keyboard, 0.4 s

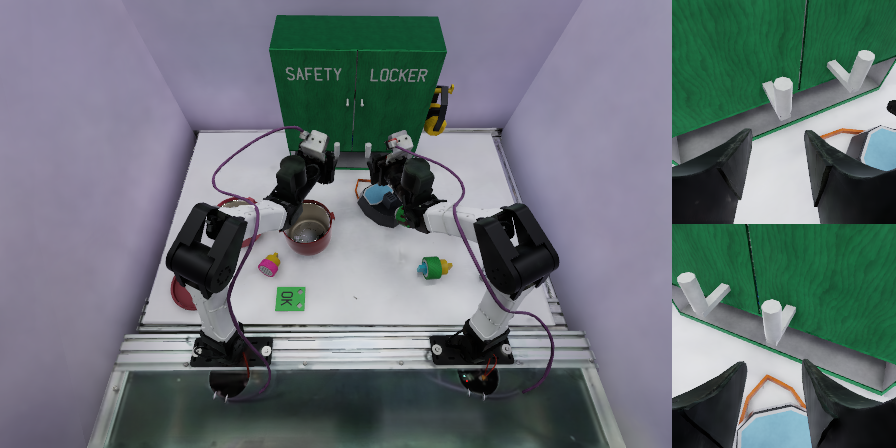R 114 682 595, -40 9 91, 92 -1 40, 45. L -27 673 598, 45 7 89, 89 0 -45, 44. Camera 850, 0 87 49, 100 0 0

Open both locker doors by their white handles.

R> x1
